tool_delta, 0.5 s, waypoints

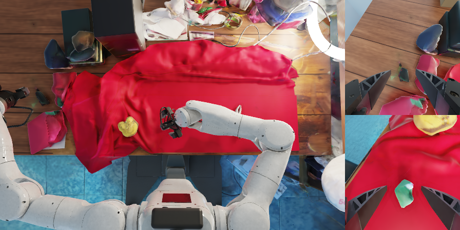R -38 1096 -15, -41 89 -19, -41 0 91, 80. L -684 956 130, -13 90 41, 95 0 30, 70. Camera 1123, -1 100 3, 100 1 0

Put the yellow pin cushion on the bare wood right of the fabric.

R505500491500500500510 L500500500500500500501
